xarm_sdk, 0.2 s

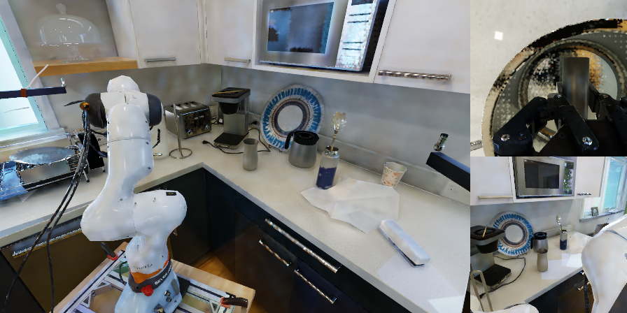R 458 514 38, -12 3 -99, 28 96 -1, 32. Camera -317 -402 626, 82 32 -47, 36 -93 0
arm.set_servo_cartesian([457.6, 514.1, 38.2, -179.7, -7.0, 163.4])
arm.set_gripper_position(313)

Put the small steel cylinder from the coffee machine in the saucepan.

arm.set_servo_cartesian([461.5, 510.5, 27.1, -179.7, -4.4, 163.9])
arm.set_gripper_position(1)
